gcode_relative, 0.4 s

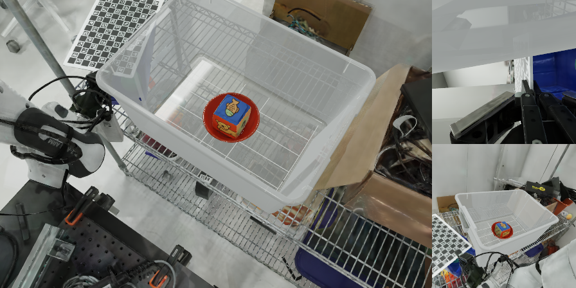R 624 307 141, 96 28 -1, -2 5 -100, 4. Camera 327 -255 903, 34 24 -91, 58 -81 0

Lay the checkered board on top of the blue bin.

G91 G1 X-0.1 Y0.1 Z-0.1 A0.0 B0.0 C0.0 S0.3
